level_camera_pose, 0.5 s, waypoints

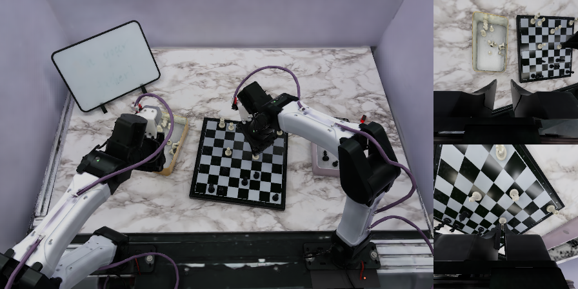R 123 887 471, -17 96 21, 83 3 55, 9. L -157 806 405, 26 73 63, 96 -16 -21, 36. Camera 953, 1 88 48, 100 -1 0
R531722368483596521583503555009 L461702351526573563596484479036

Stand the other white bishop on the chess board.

R531721369482595524583501555000 L449702347506588547600495496037
